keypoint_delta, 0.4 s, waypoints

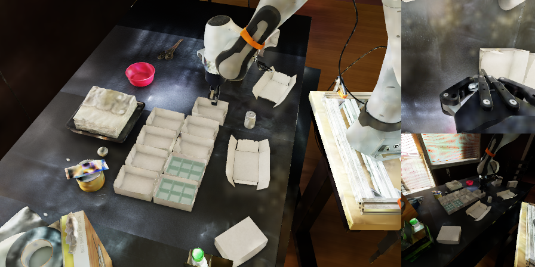R 55 878 913, 1 100 0, -28 1 -96, 2. Camera 916, 0 76 65, 100 0 0

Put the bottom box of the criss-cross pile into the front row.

R487503494497500495499500503
